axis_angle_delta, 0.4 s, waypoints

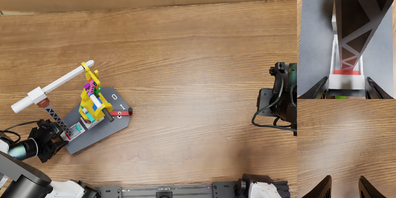R 247 -283 237, 44 -6 -89, -13 -99 0, 32. L 196 352 61, 39 -54 -74, -79 -62 4, 42. Camera 34 27 900, 33 2 -94, -4 -100 -4

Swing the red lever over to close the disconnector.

right position: 0.0 -0.1 0.0; rotation: 0.26 -0.35 -0.90 0.4; gripper: 3.2
left position: 1.3 -2.6 -0.3; rotation: -0.30 0.28 -0.91 2.2; gripper: 3.2
